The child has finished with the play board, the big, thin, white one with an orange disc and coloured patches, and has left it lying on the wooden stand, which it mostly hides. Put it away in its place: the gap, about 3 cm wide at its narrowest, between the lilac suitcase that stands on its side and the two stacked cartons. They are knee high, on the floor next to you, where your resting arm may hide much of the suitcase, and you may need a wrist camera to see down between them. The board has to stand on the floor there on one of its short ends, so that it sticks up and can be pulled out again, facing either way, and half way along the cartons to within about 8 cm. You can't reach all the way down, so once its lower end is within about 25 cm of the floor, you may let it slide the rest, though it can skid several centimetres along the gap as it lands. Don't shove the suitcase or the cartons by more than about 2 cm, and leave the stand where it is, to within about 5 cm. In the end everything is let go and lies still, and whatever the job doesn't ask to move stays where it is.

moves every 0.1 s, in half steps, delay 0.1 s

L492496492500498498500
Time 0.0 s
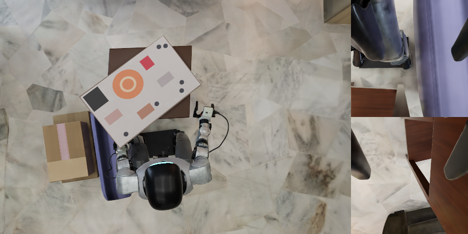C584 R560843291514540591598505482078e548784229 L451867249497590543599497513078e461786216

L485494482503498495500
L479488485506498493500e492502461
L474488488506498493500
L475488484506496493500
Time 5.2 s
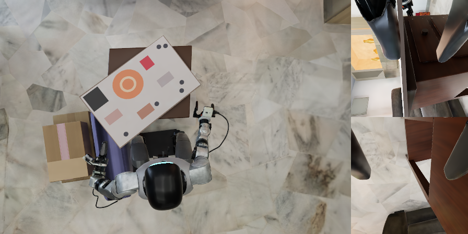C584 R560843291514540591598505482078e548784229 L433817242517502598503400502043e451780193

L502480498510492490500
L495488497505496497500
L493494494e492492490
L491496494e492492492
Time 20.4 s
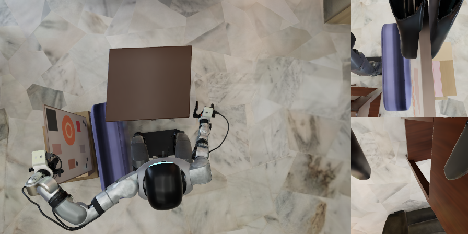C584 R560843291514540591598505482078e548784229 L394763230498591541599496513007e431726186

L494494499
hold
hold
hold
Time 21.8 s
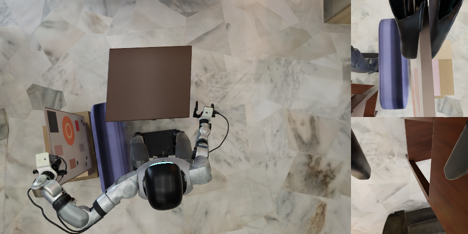C584 R560843291514540591598505482078e548784229 L395770228495590543599498516007e432730182

L508532502
L510536502
L508534502
L508536502
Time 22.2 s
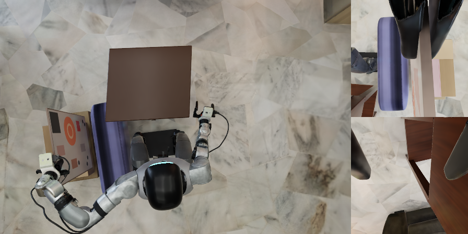C584 R560843291514540591598505482078e548784229 L395775227495590543599498516007e432733181

L508536502500504502494
L510536502
L510536502
L509526506
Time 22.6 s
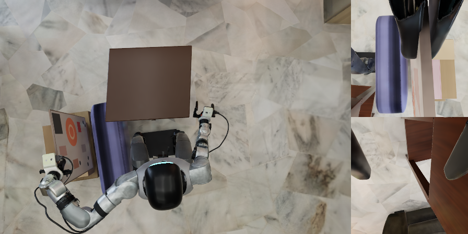C584 R560843291514540591598505482078e548784229 L396782226493590543599499516007e433736180

L509526504
L509528504
L509532504
L509534504
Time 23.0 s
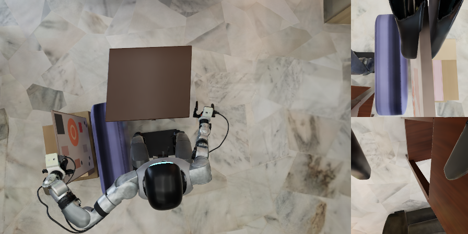C584 R560843291514540591598505482078e548784229 L396786226494590543599499516007e433738179

L509528504
L508528502
L506530501
L508534502499504504494
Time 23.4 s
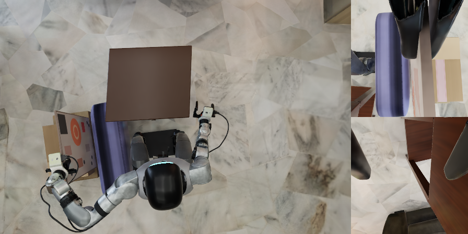C584 R560843291514540591598505482078e548784229 L397792226495590544599498516007e433740179

L508534500
L506526499
L508526502
L507530504
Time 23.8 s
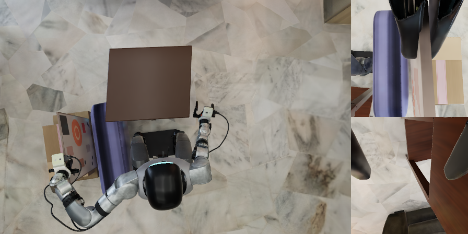C584 R560843291514540591598505482078e548784229 L398797225493590543599499517007e433743178

L507532506
L506534501
L506526499
L506526499
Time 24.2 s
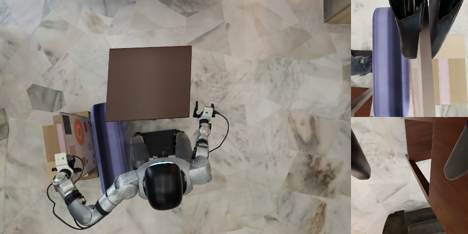C584 R560843291514540591598505482078e548784229 L399803225494589544599499517007e434746179

L506528501499504504494
L506532501499504504494
L505532503499506504494
L505524503498506502494
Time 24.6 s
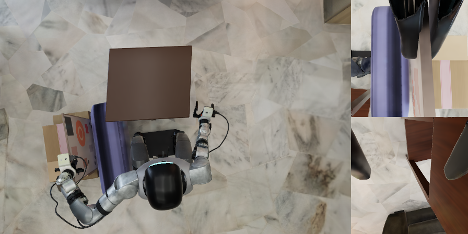C584 R560843291514540591598505482078e548784229 L400808225493590544599500517007e434749179

L504526501500506502494
L503526503499506504494
L504532501499504504494
L506532501497506503494
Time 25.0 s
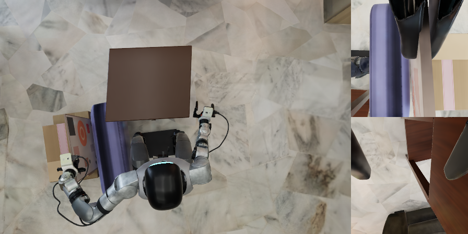C584 R560843291514540591598505482078e548784229 L400813224492590544599500517007e435753180

L505524503500506502494
L503524503500506502494
L503524505499506504494
L503530503499506504494
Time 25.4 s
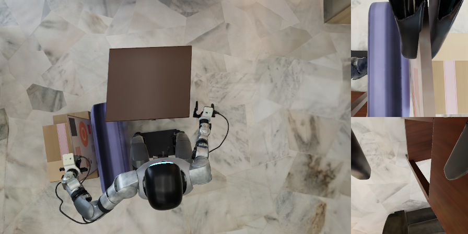C584 R560843291514540591598505482078e548784229 L400818224492590544599500517007e435756181

L504530501499506504494
L502522500500506502494
L502522502499506504494
L501524504499506504494
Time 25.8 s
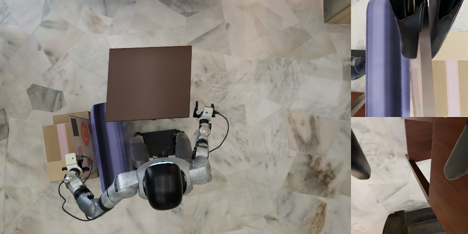C584 R560843291514540591598505482078e548784229 L401823224492589544599501517007e436760182

L503530503500506502494
L502528500500506502494
L502520500499506504494
L502518500497506503494
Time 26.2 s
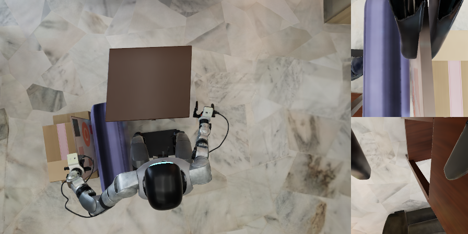C584 R560843291514540591598505482078e548784229 L401829223491589544598501518007e437763184

L501516504499508504494
L499518504499506504494
L499516504500506502494
L499514504500506502494
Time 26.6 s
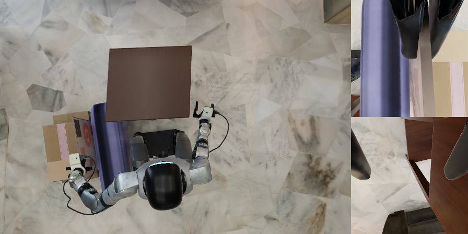C584 R560843291514540591598505482078e548784229 L402833223491590543598502518007e438766186

L499514504500508502494
L499510504499508504494
L499508504499508504494
L499506504499506504494
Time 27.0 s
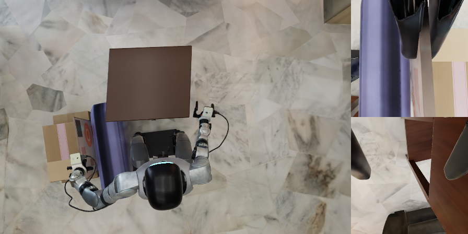C584 R560843291514540591598505482078e548784229 L402836222491590543599502517007e438768189

L497506505499506504494
L497504505500506502494
L497504505500506502494
L499502504500508502494
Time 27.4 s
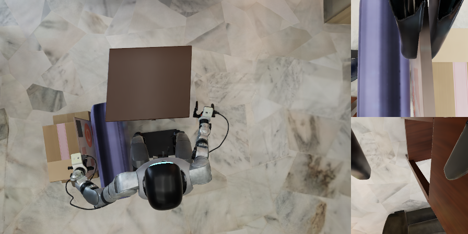C584 R560843291514540591598505482078e548784229 L402838222491590543598502518007e438769190

L499502504499508504494
L497502505499508504494
L496504507501506504494
L494502507501506504494
